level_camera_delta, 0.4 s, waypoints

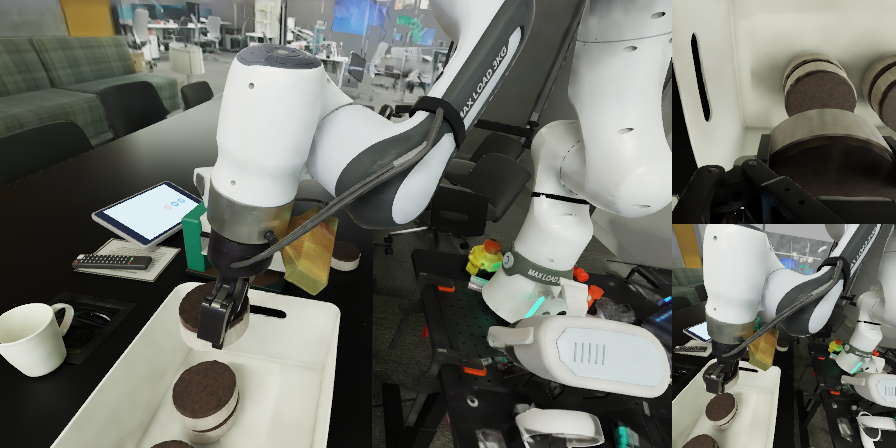R -104 365 317, -17 99 1, -11 -1 -99, 79. Camera 583, 7 52 85, 99 -13 0

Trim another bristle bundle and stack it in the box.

R474562377501508501460
